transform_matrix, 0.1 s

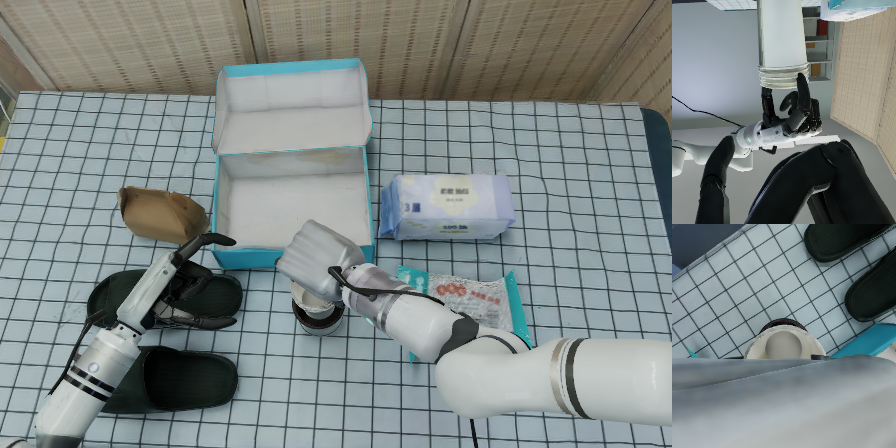R 407 2 197, -21 15 -97, 59 81 0, 63, tips -23 84 128, -37 135 142, -31 78 85, -43 79 67, -60 77 59. L 402 119 233, 4 -100 5, 100 4 5, 96, tips 15 72 140, 25 154 146, 30 81 88, 41 81 70, 55 84 57. Camera 221 -28 870, 38 0 -92, -2 -100 -1
right matrix: -0.784 0.586 -0.206 0.407 0.566 0.811 0.150 0.002 0.255 0.001 -0.967 0.197; gripper: 0.063; thumb: -0.023 0.084 0.128; index: -0.037 0.135 0.142; middle: -0.031 0.078 0.085; ring: -0.043 0.079 0.067; little: -0.060 0.077 0.059
left matrix: 0.053 0.998 0.035 0.402 -0.052 0.038 -0.998 0.119 -0.997 0.051 0.054 0.233; gripper: 0.096; thumb: 0.015 0.072 0.140; index: 0.025 0.154 0.146; middle: 0.030 0.081 0.088; ring: 0.041 0.081 0.070; little: 0.055 0.084 0.057

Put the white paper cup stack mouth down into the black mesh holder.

right matrix: -0.747 0.622 -0.235 0.404 0.577 0.782 0.235 0.001 0.330 0.040 -0.943 0.220; gripper: 0.059; index: -0.037 0.136 0.142
